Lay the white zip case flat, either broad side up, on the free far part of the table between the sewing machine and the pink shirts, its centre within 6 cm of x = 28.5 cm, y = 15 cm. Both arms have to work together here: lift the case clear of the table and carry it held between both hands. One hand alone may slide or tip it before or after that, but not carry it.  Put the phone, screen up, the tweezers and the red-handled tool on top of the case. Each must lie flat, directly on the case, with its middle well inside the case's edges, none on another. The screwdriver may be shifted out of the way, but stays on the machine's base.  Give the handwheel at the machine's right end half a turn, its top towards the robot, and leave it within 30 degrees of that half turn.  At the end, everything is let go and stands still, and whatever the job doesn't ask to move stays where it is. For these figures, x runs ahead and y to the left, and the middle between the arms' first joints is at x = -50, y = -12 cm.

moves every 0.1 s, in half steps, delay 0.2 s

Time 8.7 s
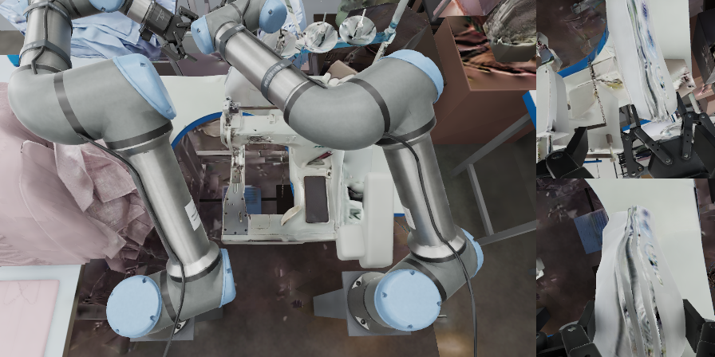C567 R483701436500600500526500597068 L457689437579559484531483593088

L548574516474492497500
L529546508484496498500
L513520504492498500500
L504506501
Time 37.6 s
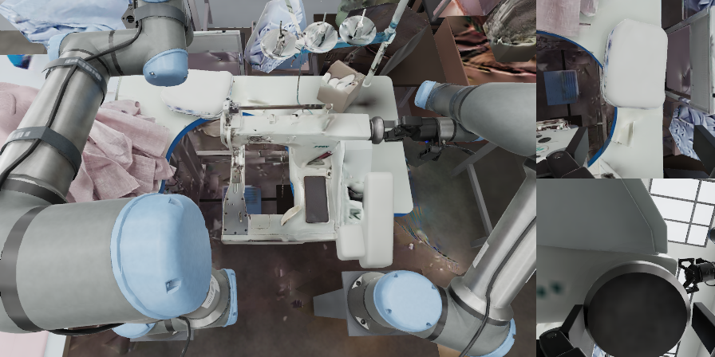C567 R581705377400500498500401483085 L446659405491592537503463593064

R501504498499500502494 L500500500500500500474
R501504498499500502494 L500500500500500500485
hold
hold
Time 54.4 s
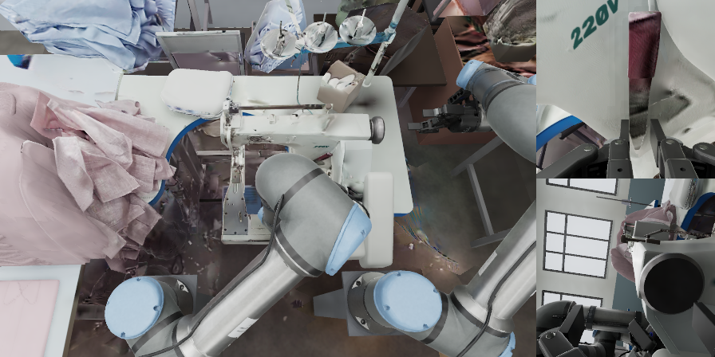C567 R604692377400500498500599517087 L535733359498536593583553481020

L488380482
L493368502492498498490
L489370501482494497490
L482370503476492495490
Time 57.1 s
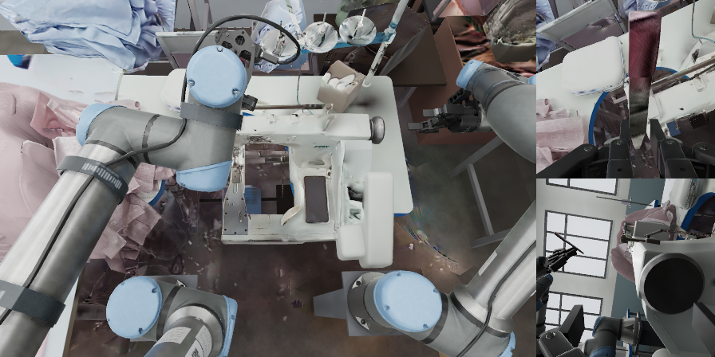C567 R604692377400500498500599517087 L477645364492584553592527472020

L496530586477496500490
L491542604473494499490
L485556618468492497490
L478572629464490496490
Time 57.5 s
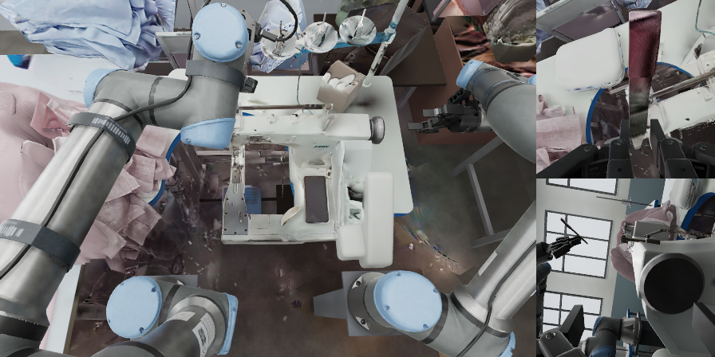C567 R604692377400500498500599517087 L476651380491591540593522471020

L472590633462490495490
L464608633462490495490
L458624632460488493490
L451638621459486492490
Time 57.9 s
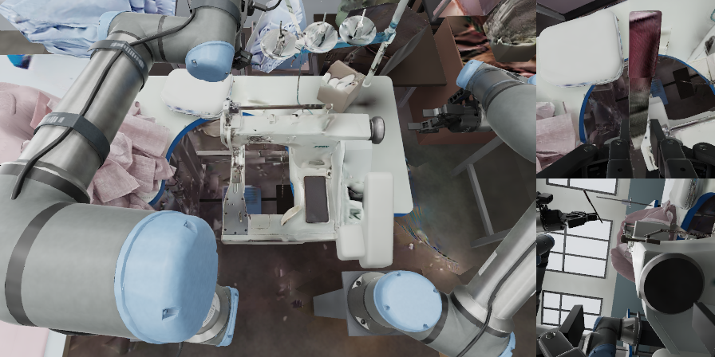C567 R604692377400500498500599517087 L470668405492598516596512474020

L446648609459486490490
L443652596461486491490
L443656582465488490490
L446650564467488491490
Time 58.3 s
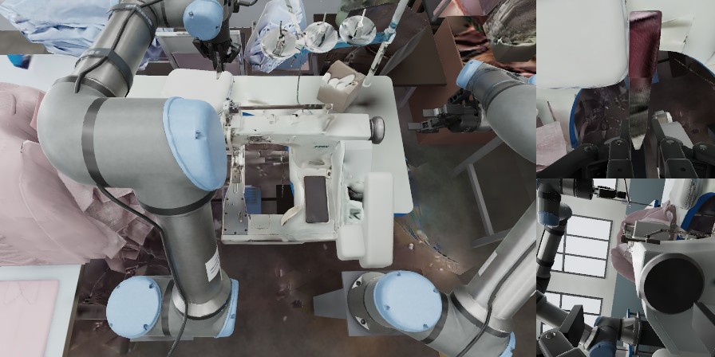C567 R604692377400500498500599517087 L461695424497599490598501481020

L449642548470488489490
L455626535474488490490
L462606523479490492490
L471580513485494496490
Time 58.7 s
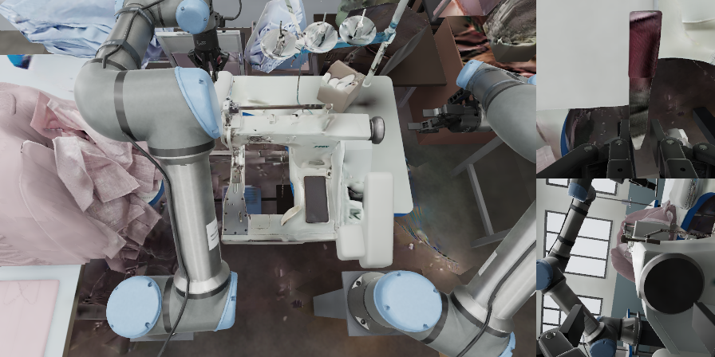C567 R604692377400500498500599517087 L452719433505596472599492489020

L484550506490496497490
L493522502
L498506501
hold
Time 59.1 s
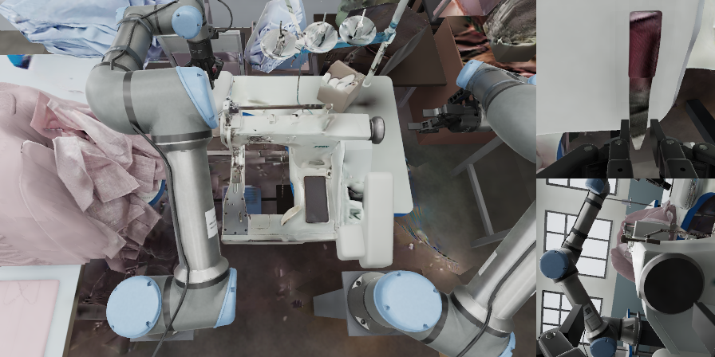C567 R604692377400500498500599517087 L449728434507594467599489491020

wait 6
L500516500
L500544500
L500556500
L501538498
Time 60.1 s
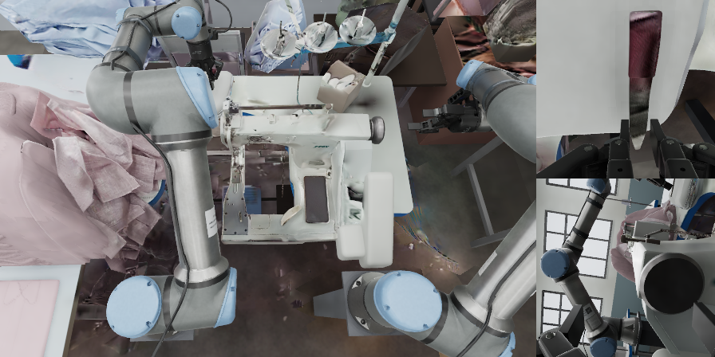C567 R604692377400500498500599517087 L449730435507594467599489492020

L501512498
hold
hold
hold
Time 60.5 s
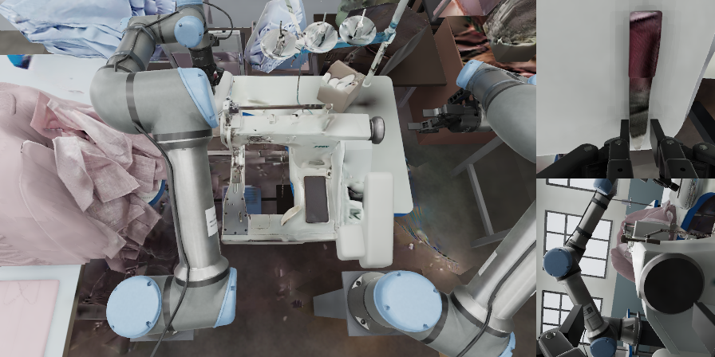C567 R604692377400500498500599517087 L449735434507594467599489492020

L500500500500500500514
L500498500500500500514
L500498500500500500514
L500498500500500500509
L500496500
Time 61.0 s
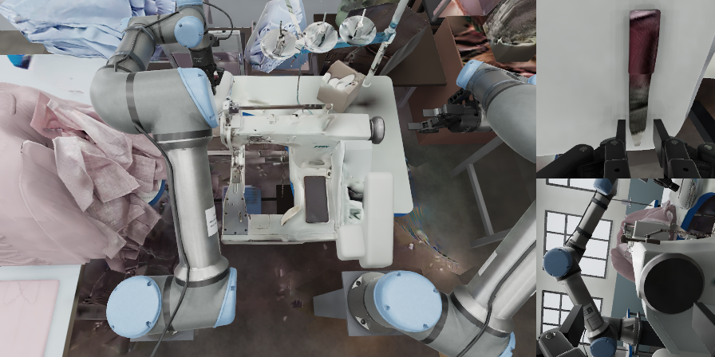C567 R604692377400500498500599517087 L449735434507594467599489492034

L500496500
L500482500
L499472502
L506430493
L511398484
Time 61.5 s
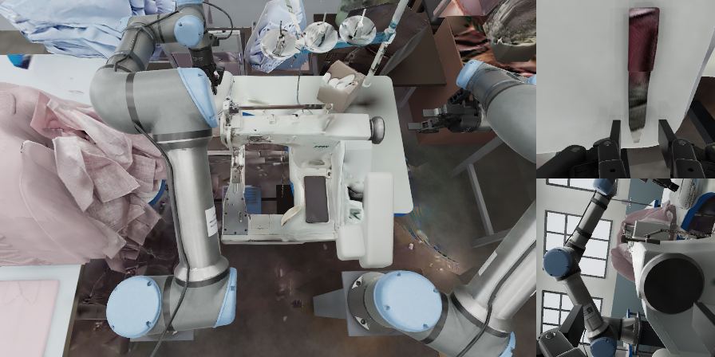C567 R604692377400500498500599517087 L449732434507594466599489492034

L516374471506502500500
L521380464511506499500
L526386451515508498500
L530390446515508498500
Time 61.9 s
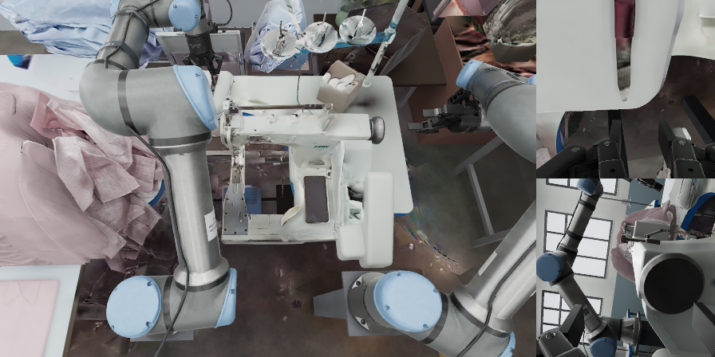C567 R604692377400500498500599517087 L451713430507595469599489490034

L535396437515506500500
L538400434513506499500
L542408425513508499500
L543412421515508498500
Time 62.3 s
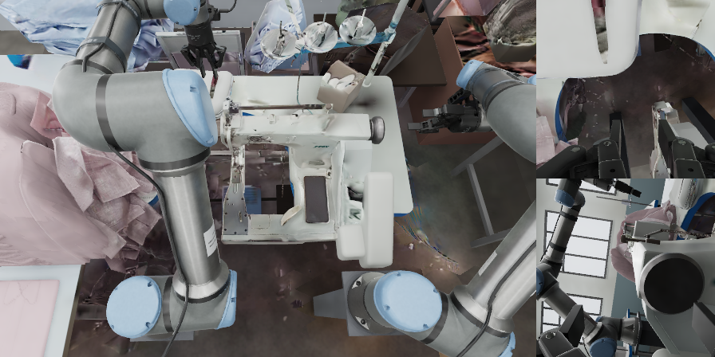C567 R604692377400500498500599517087 L457694419507597478598490485034

L547420416515508498500
L548424414515506500500
L549430408515506500500
L550430406515506500500
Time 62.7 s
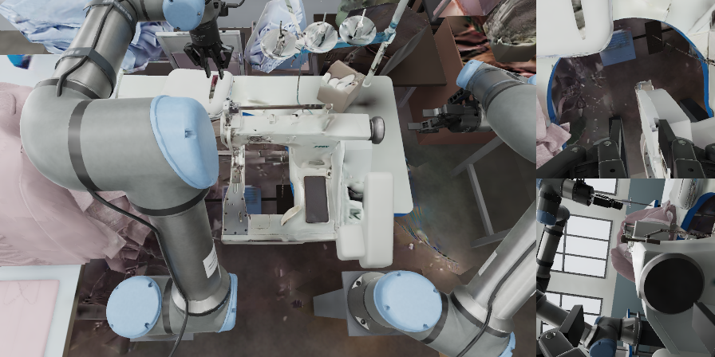C567 R604692377400500498500599517087 L465679404507599486597491480034

L550432406515508498500
L552432407513508499500
L552434407515508500500
L552434407515506500500
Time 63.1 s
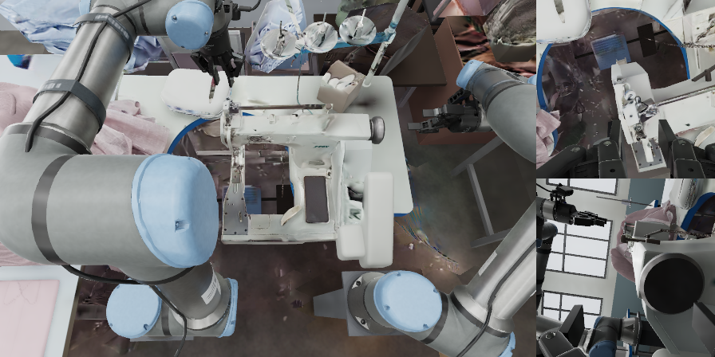C567 R604692377400500498500599517087 L474666387507600495596492475034

L550434406515506498500
L550434406513506498500
L550434406513508499500
L550434406513508499500
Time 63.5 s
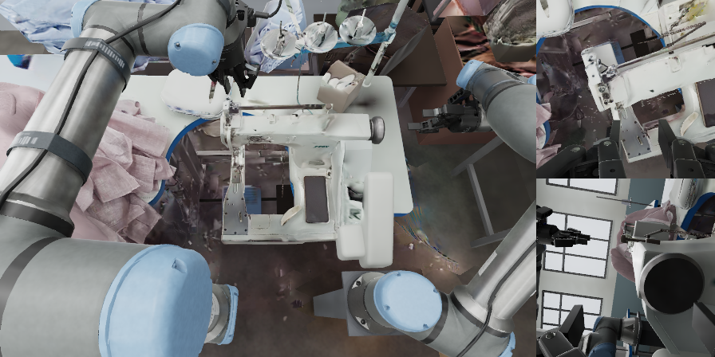C567 R604692377400500498500599517087 L483654369508600504595494470034

L550434406515506500500
L550434406515506500500
L550434406515506500500
L548434406513508499500
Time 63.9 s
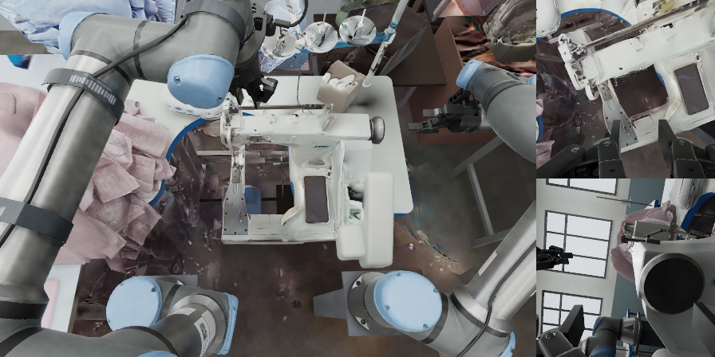C567 R604692377400500498500599517087 L494640350508599514594497465034

L548436406513506499500
L550434406515506500500
L534456441511504499500
L513482475
